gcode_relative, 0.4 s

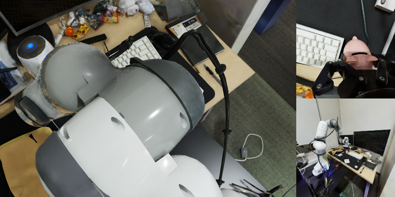R 557 -35 55, 0 0 -100, -10 100 0, 75. Camera 125 12 936, 25 -25 -93, -71 -71 0

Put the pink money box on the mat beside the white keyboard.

G91 G1 X0.9 Y-0.1 Z-0.7 A0.0 B0.0 C0.0 S40.5
